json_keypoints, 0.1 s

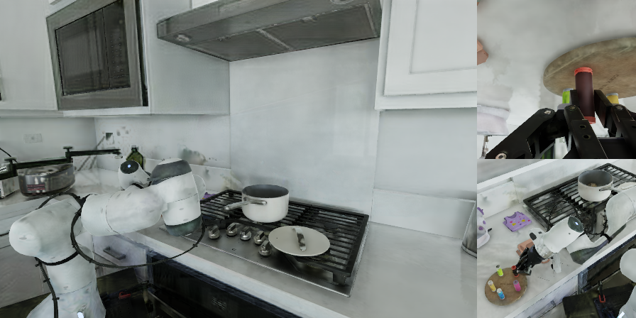R 470 -248 50, 73 -11 -67, 15 99 0, 20. Camera -811 -56 465, 82 -54 -17, -55 -84 -1
{"arm": {"points": [382.4, -234.2, 131.2, 466.8, -267.6, 50.3, 472.9, -228.4, 50.1]}}

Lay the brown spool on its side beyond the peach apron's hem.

{"arm": {"points": [381.2, -233.7, 131.2, 467.1, -257.5, 50.2, 470.2, -237.7, 50.2]}}
